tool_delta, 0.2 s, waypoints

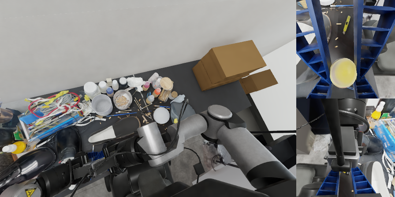R -86 612 -110, -67 68 -29, -39 1 92, 24. L -88 690 -108, 67 71 23, 33 0 -95, 36. Camera 735, 19 94 27, 98 -20 0

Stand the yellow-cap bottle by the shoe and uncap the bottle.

R500482500500500500484 L500500500500500500488
